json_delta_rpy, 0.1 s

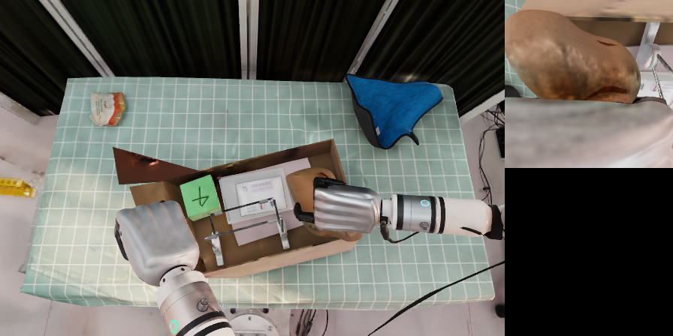R 423 -128 226, 29 10 -95, -29 96 2, 86, tips -22 76 139, -30 150 144, -35 81 90, -47 85 70, -64 83 60. L 325 151 343, 0 -2 -100, 96 26 0, 23, tips 31 96 116, 53 118 134, 46 80 79, 61 79 68, 78 78 56. Camera 301 20 844, 28 -1 -96, 3 -100 2

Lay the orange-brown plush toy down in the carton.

{"right": {"position": {"x": 3.4, "y": 1.2, "z": -1.8}, "rotation": {"roll": 0.8, "pitch": -3.7, "yaw": 0.0}, "grip": 0.37}, "left": {"grip": 0.29}}
